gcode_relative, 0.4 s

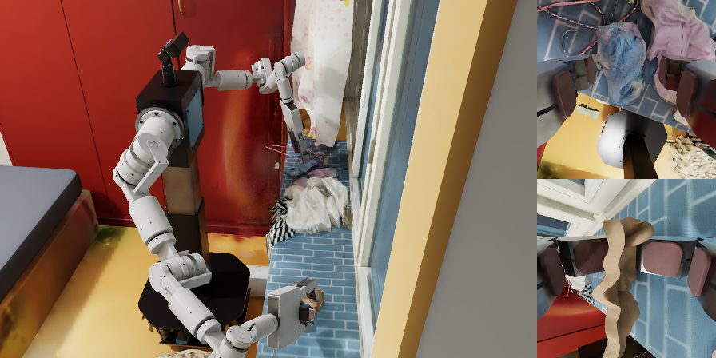R 586 -564 73, 45 74 -51, 0 -57 -82, 4. L 500 322 86, 25 2 -97, 36 -93 7, 102. Camera 532 -1624 1276, -8 82 -56, 100 10 0

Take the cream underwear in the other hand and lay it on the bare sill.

T1 G91 G1 X0.0 Y-19.5 Z-18.8 A0.1 B0.0 C0.0 S2.8
T2 G91 G1 X0.0 Y0.0 Z0.0 A0.0 B0.0 C0.0 S101.4
